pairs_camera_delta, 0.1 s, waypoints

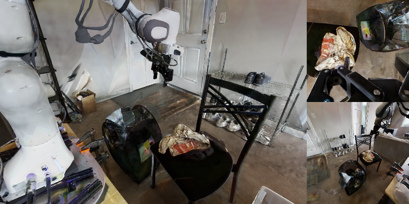R 36 -104 845, -11 81 58, -57 -53 63, 88. Camera 483, -2 -89 -46

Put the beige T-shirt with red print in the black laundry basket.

position x=+24 y=+103 z=+45 rotation rx=-3.4 ry=+2.0 rz=-1.5
